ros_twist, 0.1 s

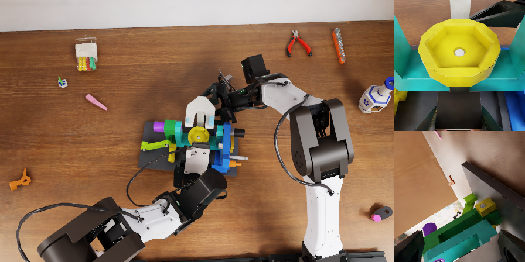R 413 3 79, -13 95 -29, -39 -32 -86, 63. L 288 18 53, 82 -11 -57, -14 -99 0, 30. Camera 33 35 906, 36 -2 -93, -4 -100 1

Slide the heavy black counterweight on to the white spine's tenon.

right_twist: {linear: {x: 0.000, y: 0.000, z: 0.000}, angular: {x: 0.00, y: 0.00, z: 0.00}}
right_gripper: {position: 0.064}
left_twist: {linear: {x: 0.026, y: -0.002, z: 0.005}, angular: {x: -0.01, y: -0.02, z: 0.03}}
left_gripper: {position: 0.016}
